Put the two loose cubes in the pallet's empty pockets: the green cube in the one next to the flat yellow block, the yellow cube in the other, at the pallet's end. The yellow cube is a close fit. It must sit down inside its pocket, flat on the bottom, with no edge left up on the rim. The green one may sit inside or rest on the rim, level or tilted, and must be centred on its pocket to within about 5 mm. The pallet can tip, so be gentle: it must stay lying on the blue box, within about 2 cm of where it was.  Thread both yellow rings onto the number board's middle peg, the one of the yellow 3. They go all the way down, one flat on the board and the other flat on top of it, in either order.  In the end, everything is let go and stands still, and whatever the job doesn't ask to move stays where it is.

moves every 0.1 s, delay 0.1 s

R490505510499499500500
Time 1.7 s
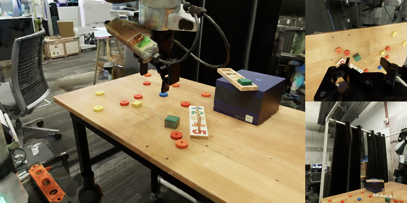C524 R500556404494594532439471573083e397455343

R480510521498497499500
R481509520498498499500
R477510526498497498500
R475510528497496497500
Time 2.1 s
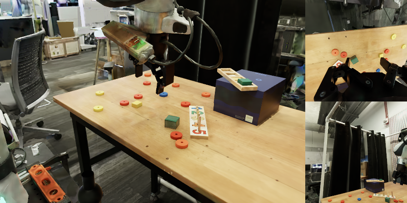C524 R496559408492595530436472572083e397455344

R471511531497495497500
R476508524497496497500
R475508524497496497492
R474509525496495496492
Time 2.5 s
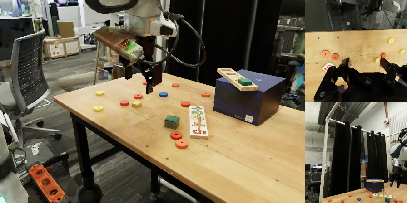C524 R488563417492596526431475569082e397455345

R471511529495493495494
R477509522496495496500
R477510523495494496493
R477511523495493496493
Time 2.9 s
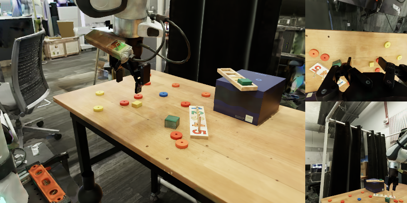C524 R480566425492597522426480564074e397454346

R474514528494492495494
R480512522495494496500
R480514524494494496493
R479516525494493496493
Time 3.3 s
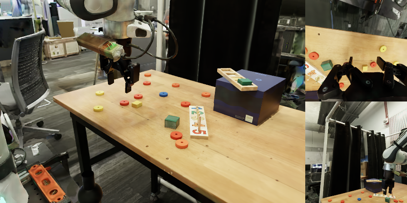C524 R472570433493598516420485559067e397454348

R476518529494492496494
R481514524495494496500
R481515525495494496500
R481516527495494496500
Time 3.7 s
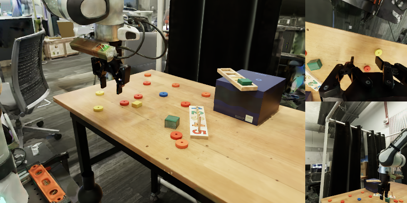C524 R464574440495599511415490552061e400453353

R478517531494493496500
R484514526495495497500
R484515528495495497500
R486516527496496497500
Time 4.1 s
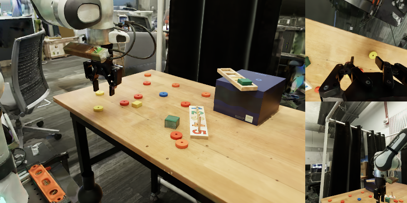C524 R457579446497600505412495547061e402453358

R486516527496496498500
R486516525497497498500
R490513521498498498500
R494512517
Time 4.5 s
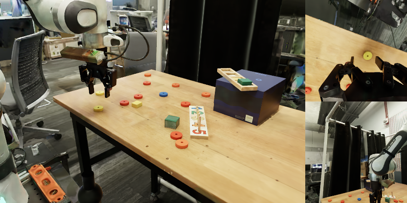C524 R452584452498600502409498542061e405453364

R497510514499499498500
R498509512
R499508511
R499508510
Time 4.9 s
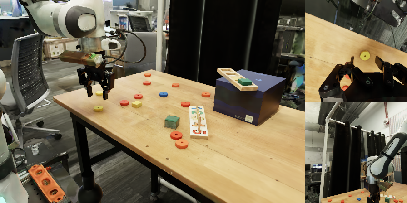C524 R450587455499600501409499541061e407453368

R499508510
R498507510
R499505509
R500503508
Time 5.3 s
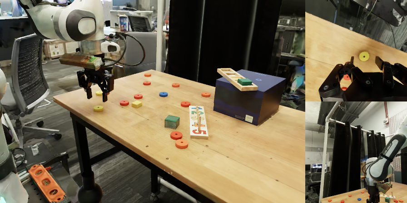C524 R449590456499600501409499541061e408454370

R501501507
R502500506
R502499506
R502499506
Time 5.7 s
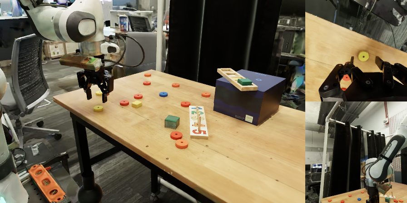C524 R448590457499600501409499541061e409454371

R501499505
R500500503
hold
hold
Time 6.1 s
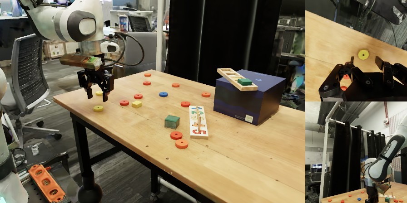C524 R449590458500600501409500541061e409454372

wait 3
R500506500499499500500
R500512501
R499513502
R499515502
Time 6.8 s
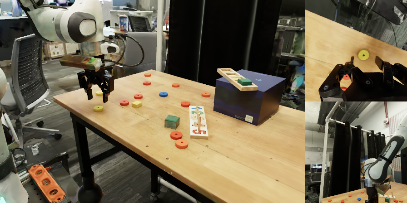C524 R449592458500600500409500541061e410454373

R499514501
R500512501
R500511500
R500510500
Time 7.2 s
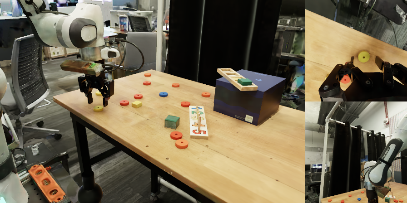C524 R448596459500600500409500540061e412455376

R501510500
R501509499
R501506499
R501504499
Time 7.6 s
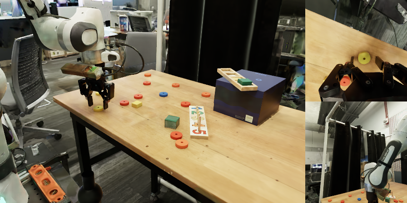C524 R448598459500600500409500540061e413455378

R501501499
hold
hold
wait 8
R501500499500500500460
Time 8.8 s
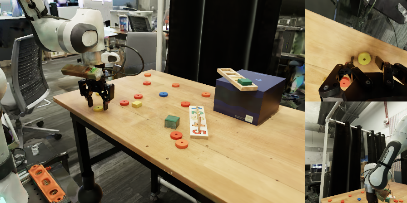C524 R448599459500600500409500540061e414456379

R501500499500500500460
R501500499500500500460
R500500499500500500460
R500500499500500500462
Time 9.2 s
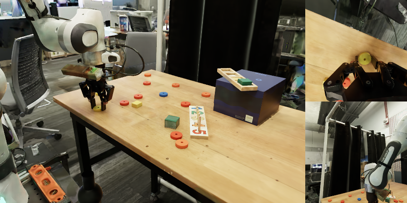C524 R449599459500600500409500541037e414456379

R500500499500500500465
R502489499500500500465
R505477498500500500465
R518472494
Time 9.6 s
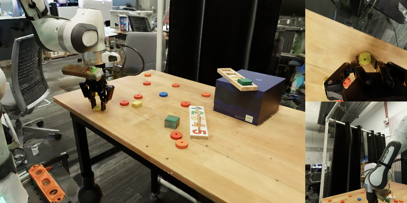C524 R449598459500600500409500541036e414455378

R529469489
R537471485
R541476483499497502490
R541481484498496502490
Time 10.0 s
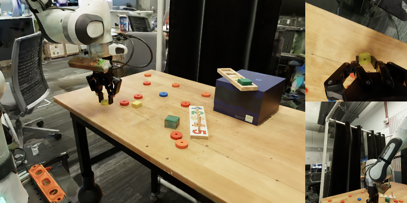C524 R458591457502600501410501543036e412454374

R541484485498496503490
R528489489498497503490
R529490490498497503490
R531492490498496503490
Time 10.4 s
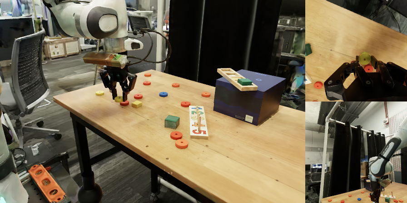C524 R471587453502600502409501542036e414454372

R537492489498496503490
R529494491498496503490
R531496491498496503490
R533496492498496503490
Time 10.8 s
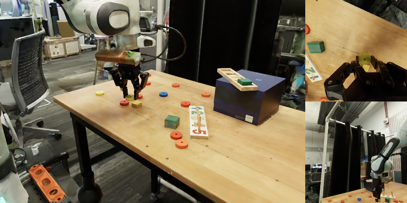C524 R481584449502600502409501541036e416454372

R539496491498496503490
R531497493498496503490
R533498492498496503490
R535498492498496503490
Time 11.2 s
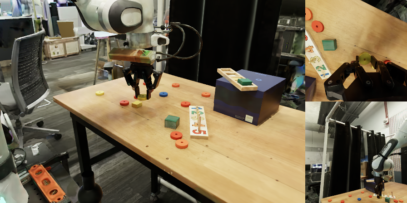C524 R492582446502600502409501541036e419455373

R540497491498496503490
R531498494498496503490
R533499493498496503490
R535500494498496503490
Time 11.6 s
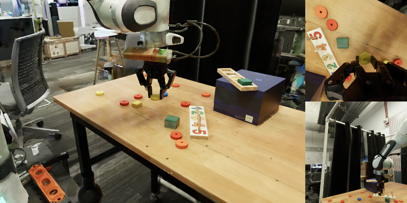C524 R503581442503600502408502540036e423456374

R540499492498496503490
R532500494498497504490
R533501494498497504490
R535502495499496504490
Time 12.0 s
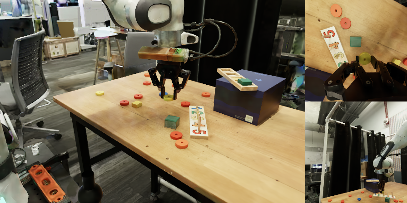C524 R514580439503600501408503540036e428458377

R540502494499496504490
R531503497499496504490
R530505498500497504490
R526507500500497504490
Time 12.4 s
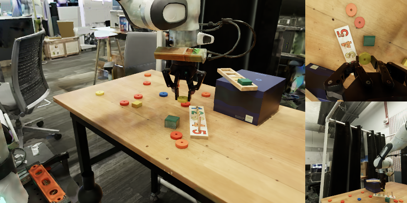C524 R526580435503600499408503539036e433460379

R525508501501497504490
R522508501501497505490
R518507502501497505490
R513505504501497505490
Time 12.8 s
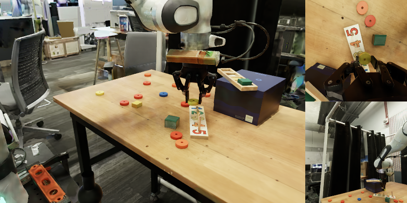C524 R534581433504600499408504538036e438463381

R507507506501497504490
R503509507501498504490
R500510507501498504490
R500511507501498504490
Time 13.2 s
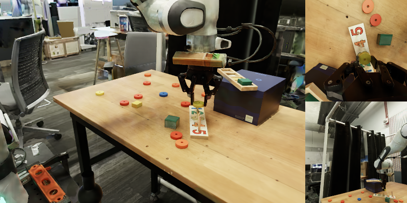C524 R537583432503600498408504538036e441464382

R501511507502498504490
R502511507502498503490
R502508507502498503490
R501506507502498503490
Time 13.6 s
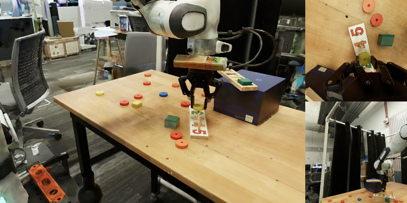C524 R537586432502600498408503538036e442465383

R501504508502497502490
R500503508503497502490
R500502508503498502490
R500502508503498502490
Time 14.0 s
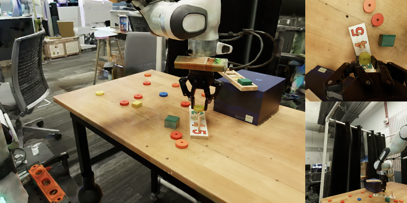C524 R537586432502600498407502538036e443466383

R500502506502498502490
R500502504
R500502502
hold
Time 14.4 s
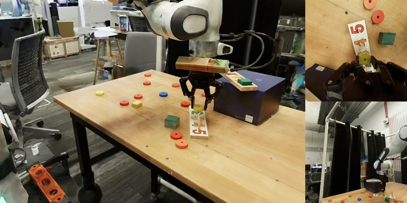C524 R538587433500600500407500536036e443466384

hold
R498499499
R498498499
R498498499
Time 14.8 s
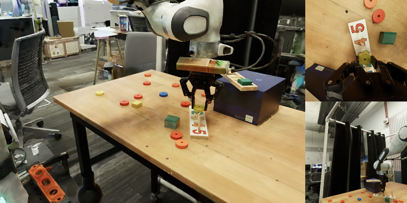C524 R538587434500600500407500536036e444467384

R498498499
R498499499
hold
hold
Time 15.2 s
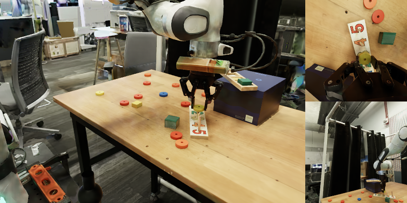C524 R538587434500600500407500536036e444467384

hold
R499500500
R499501501
R499502501
R499503501
R499503501
R499504501
R499504501
R499504501
R499504501
R499505501
R499505501
R499504502
R500503502
R500502502
R501501502
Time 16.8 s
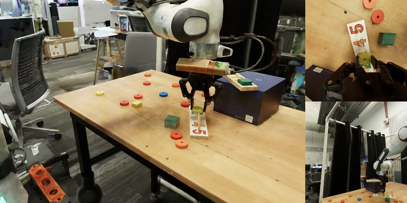C524 R537588434499600499407499536036e444467385

R501501501
R502501501
R501501501
R501502501
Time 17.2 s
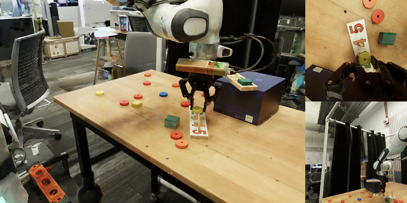C524 R537588434499600500407499536036e444467385

R500502500
R500503500
R500504501
R501503501
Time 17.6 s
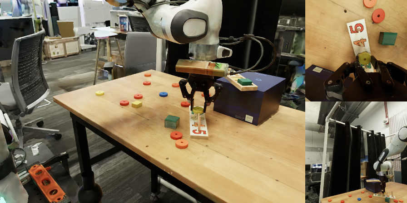C524 R537589434500600500407500536036e444467385

R501502501
hold
hold
hold
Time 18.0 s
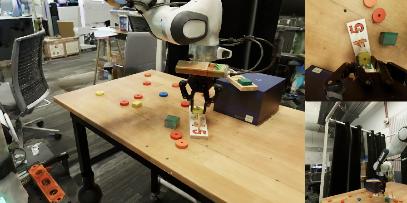C524 R537590434500600500407500536036e445468385

hold
R501502501
R502505501
R502508501
R501510501
R501510501
R501510501
R500509500
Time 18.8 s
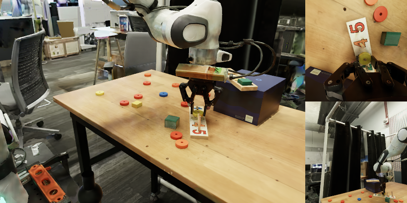C524 R538593434500600500407500536036e446468386

R499509500
R499507500
R499505500
R499503500
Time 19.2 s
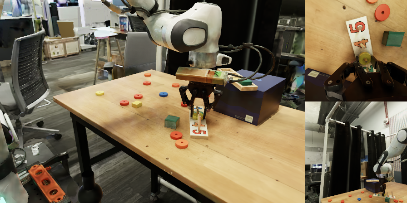C524 R538595434500600500407500536036e447469387

R499502499
R499501499500500500518
R499501499500500500518
R499501499500500500518
